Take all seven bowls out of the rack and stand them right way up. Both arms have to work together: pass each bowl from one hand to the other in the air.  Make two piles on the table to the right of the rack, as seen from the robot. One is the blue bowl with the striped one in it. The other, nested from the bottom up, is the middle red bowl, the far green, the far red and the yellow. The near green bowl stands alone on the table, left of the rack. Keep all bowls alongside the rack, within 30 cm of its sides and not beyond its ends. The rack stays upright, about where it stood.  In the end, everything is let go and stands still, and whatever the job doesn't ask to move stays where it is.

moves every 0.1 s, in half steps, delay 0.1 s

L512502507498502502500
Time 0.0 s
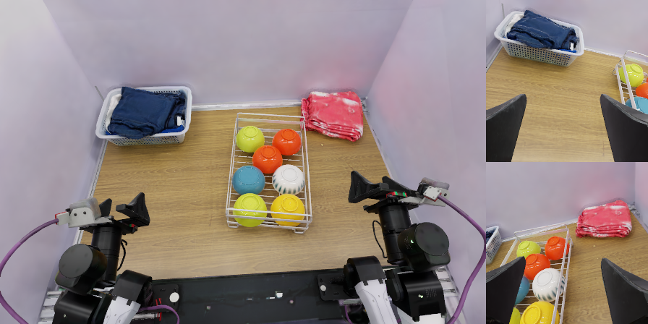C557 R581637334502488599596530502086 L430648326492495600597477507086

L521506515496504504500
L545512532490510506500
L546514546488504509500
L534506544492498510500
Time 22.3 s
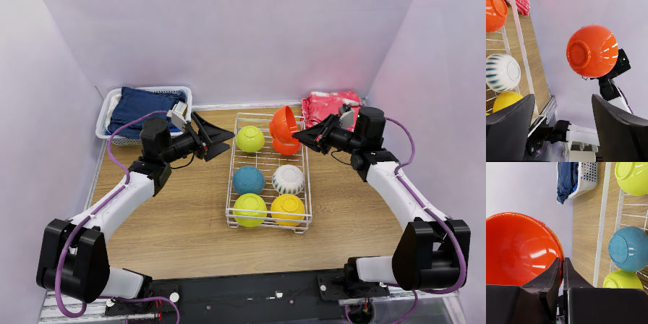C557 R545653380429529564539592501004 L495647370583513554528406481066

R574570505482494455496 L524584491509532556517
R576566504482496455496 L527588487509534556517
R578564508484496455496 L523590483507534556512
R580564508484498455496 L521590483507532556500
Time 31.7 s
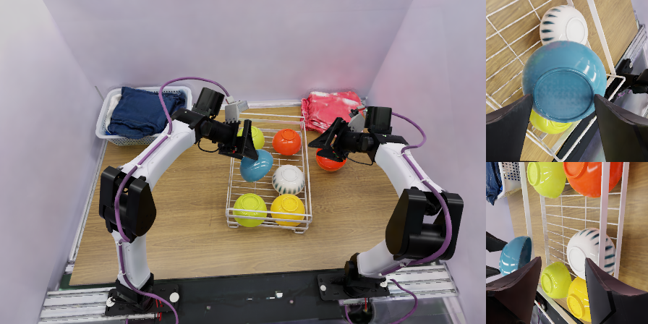C557 R560673382440555557563577492049 L509669371578561515560434454071

R419442484510496549500 L494386498487480435490
R421440484512496549500 L492388498487480435490
R421438486512496549500 L488386497487482437490
R423438486512498549500 L486386495489482437490
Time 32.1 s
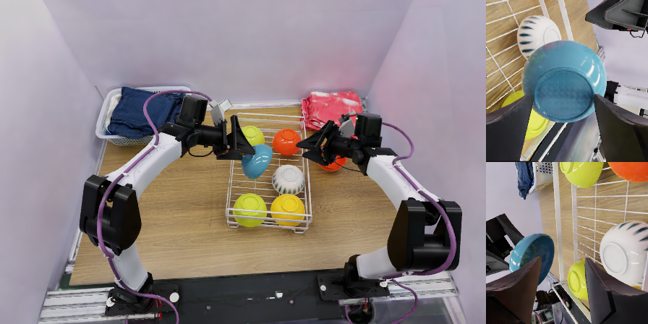C557 R548670379430542558546588492049 L507663369588543521548417472071

R423436486512498547500 L484386495489482437490
R425436484514498547500 L480388493489482437490
R429436487514498547500 L478388495491482440490
R452444496514502535500 L482398497498488454490
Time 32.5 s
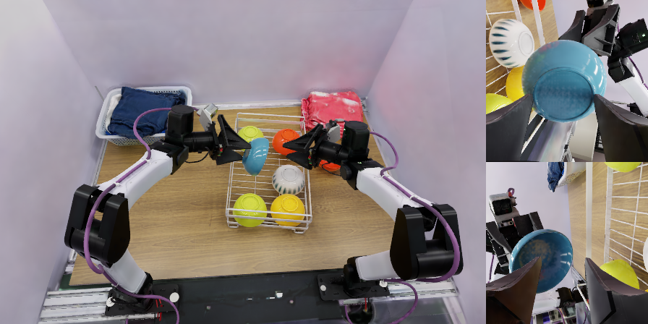C557 R535666375422527556528596493049 L505658368592525529529405489071

R460446500512504533500 L480402497502488458490
R466452502513504529500 L480408497504490462490
R464462498511504529500 L476418493502488464490
R472472499509502522500 L478426499503488470490
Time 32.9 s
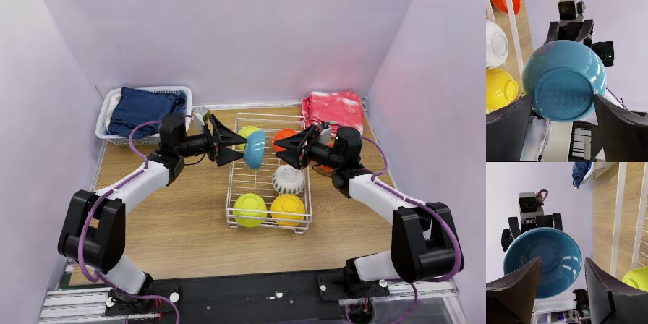C557 R528660373419513557514599496049 L504652367593511534513401498071

R478478503507504520500 L478430501505488474490
R484484505505504516500 L478432503507490478490
R484488503505502514500 L478438503509490480490
R484490503505502514500 L478442503509490480490
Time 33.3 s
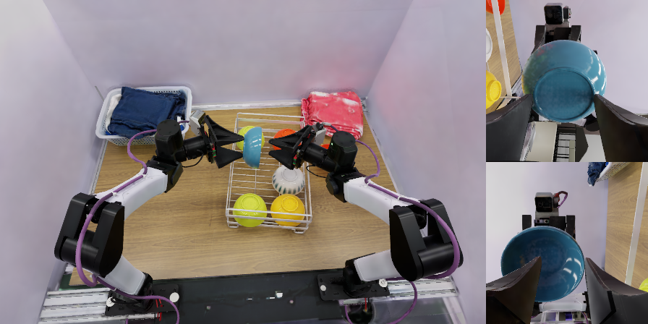C557 R524657372418506557505600498049 L502649366593504538503400503071

R486492503503502512500 L478446503509490482490
R486494501503502512500 L478448501509490484490
R486494501503502512500 L480446501509490484490
R492496502504502508500 L480448503511492486490
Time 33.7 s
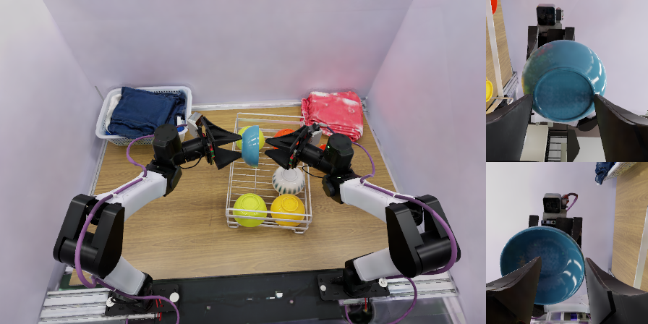C557 R521656372418501557500600498049 L501649366592500540497400506071

R496500504504502506500 L484450503512494491490
R502500504504502504500 L484454505512494493490
R502500504 L486456505512494495490
R502504502 L486458503512494495490
